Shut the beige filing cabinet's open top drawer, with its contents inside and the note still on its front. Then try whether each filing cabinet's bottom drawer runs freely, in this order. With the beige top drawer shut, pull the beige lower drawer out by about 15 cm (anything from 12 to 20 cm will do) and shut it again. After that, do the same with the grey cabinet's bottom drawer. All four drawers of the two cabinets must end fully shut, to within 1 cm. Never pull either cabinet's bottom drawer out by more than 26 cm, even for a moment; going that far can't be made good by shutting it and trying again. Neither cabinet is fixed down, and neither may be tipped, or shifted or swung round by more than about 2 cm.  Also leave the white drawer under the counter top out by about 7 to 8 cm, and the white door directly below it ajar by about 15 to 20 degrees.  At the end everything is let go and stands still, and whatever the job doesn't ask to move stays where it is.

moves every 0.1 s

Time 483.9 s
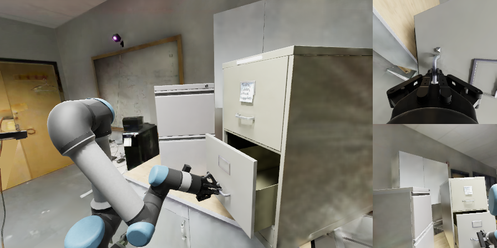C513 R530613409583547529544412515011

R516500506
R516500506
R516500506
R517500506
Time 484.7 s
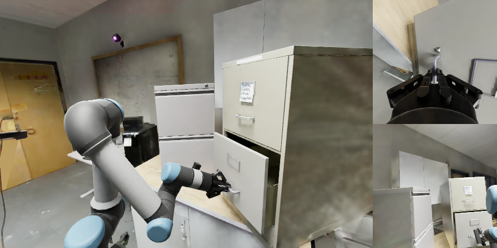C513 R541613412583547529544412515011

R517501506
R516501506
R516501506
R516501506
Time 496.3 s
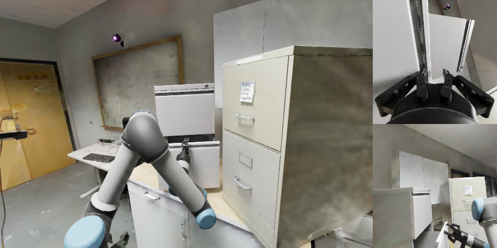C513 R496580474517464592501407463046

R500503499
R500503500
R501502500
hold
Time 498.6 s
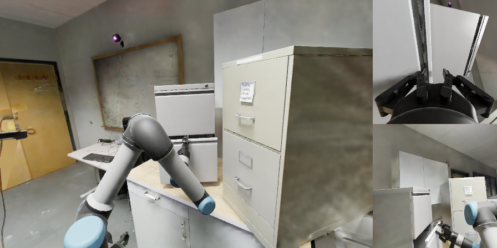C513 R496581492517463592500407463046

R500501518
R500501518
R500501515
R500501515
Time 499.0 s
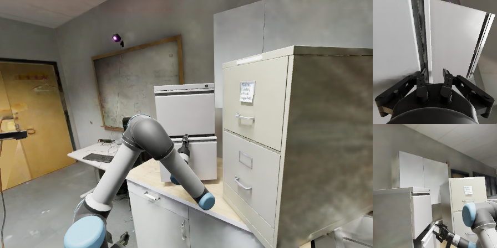C513 R496581497517463592500407463046

R500501516
R500501518
R500501518
R500501518
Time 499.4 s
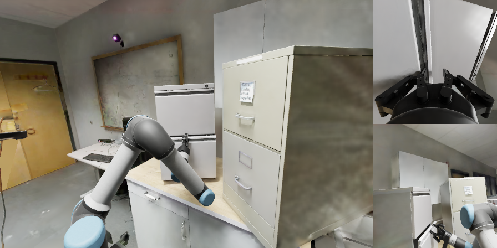C513 R496581503517463592500407463046

R500501518
R500501516
R500501514
R500501512
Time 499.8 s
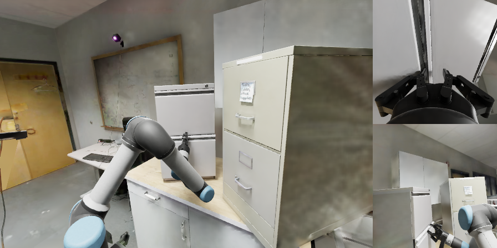C513 R496581508517463592500407463046

R500501510
R500501508
R500501506
R500501505
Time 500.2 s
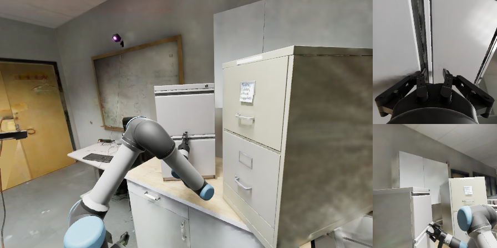C513 R496581511517463592500407463046

R500501504
R500501504
R500501503
R500501502
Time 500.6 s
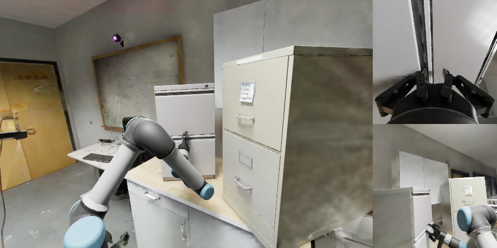C513 R496581511517463592500407463046

R500502499
R500503496
R500504490
R500504486
R500502489
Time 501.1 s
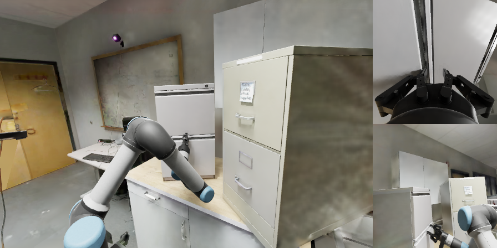C513 R497582508517464592501407463046

R500493485
R499484479
R499477470
R499477469
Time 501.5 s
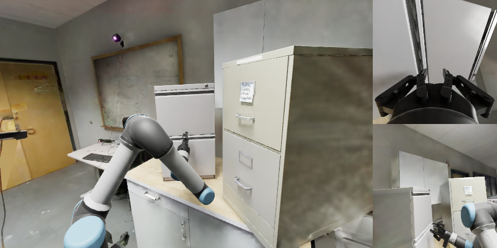C513 R497578500517464592501407463046

R500484479
R499492490
R499498500
hold
R499498500
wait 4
R500504500500500504500
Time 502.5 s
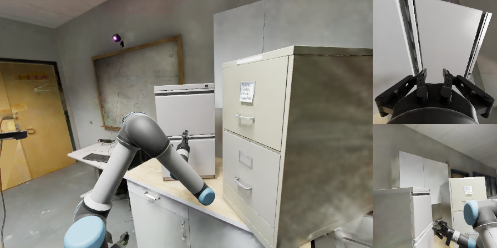C513 R497575497517464592501407463046

R501518502499502515500
R500541503496504531500
R497569502492507546500
R490596496488511556500
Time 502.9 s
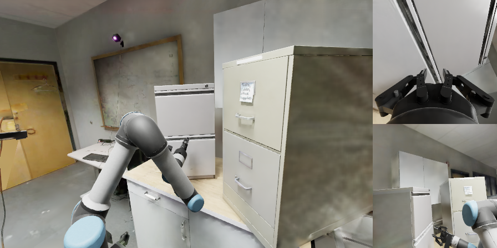C513 R496591497534480592536412468046

R478619485484515560500
R461635469479519560500
R445638452475520556500
R459588463482513534500
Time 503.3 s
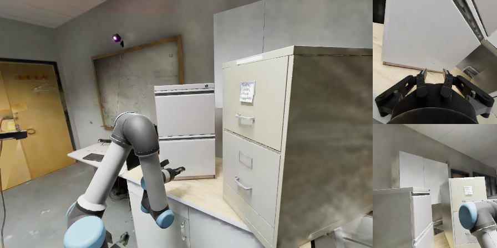C513 R482637485549534580581448472046

R455578456482513528500
R451571449480513525500
R439581436476515528500
R459549454484509517500
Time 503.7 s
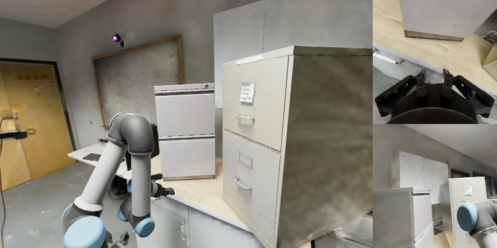C513 R464662467545566560589468469046

R481521478493504507500
R495506494498501502500
hold
hold
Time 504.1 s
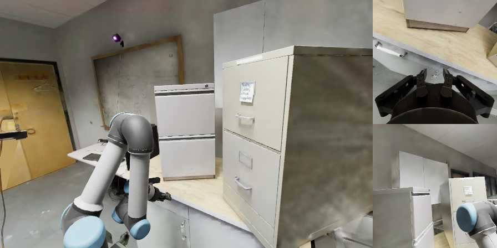C513 R461665464543570556590470468046

hold
R505511501499503503500
R517537504499509510500
R530573506498518519500
R536603503497525524500
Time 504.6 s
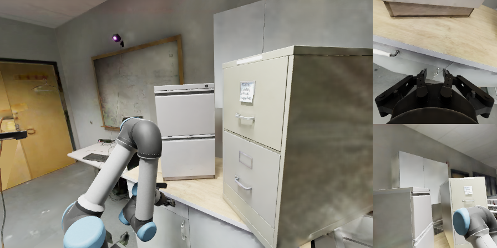C513 R468681465540577549588483456046

R532615497495527525500
R523607492495525522500
R513576492496518515500
R505536495498509507500
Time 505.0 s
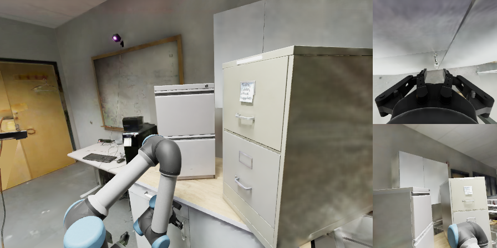C513 R476714464531588535575500434046

R502510498
hold
hold
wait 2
R501503501501500500487
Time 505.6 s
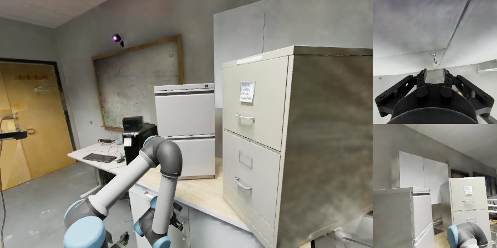C513 R476715463531589534574500433046

R503506503501500499487
R505510505502500499489
R506512507502500498500
R506514507502500498500
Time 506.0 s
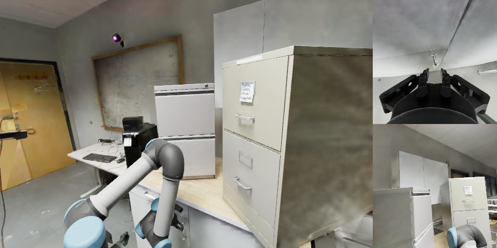C513 R478719465532587536574500433034

R507514508502500498500
R507513507502500498500
R506511507
R504510505502500498500
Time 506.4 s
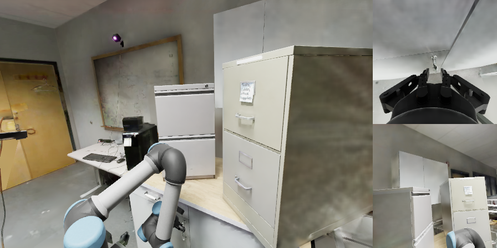C513 R480723467534586538574500433034

R503508505502500499491
R502507504502500499491
R502504503501500499487
R502504502500500499495
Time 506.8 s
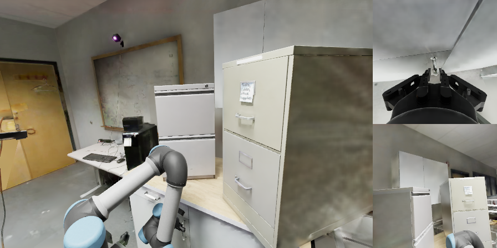C513 R481725469536585540574500433022

R501502501500500500491
R500501501500500500495
R499500500500500500491
R499500500500500500495
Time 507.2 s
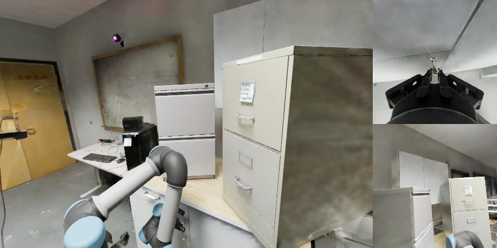C513 R481726469536585539574500433013

R499500500500500500491
R499497498500499500494
R500498500501499500488
R499498498500499500488
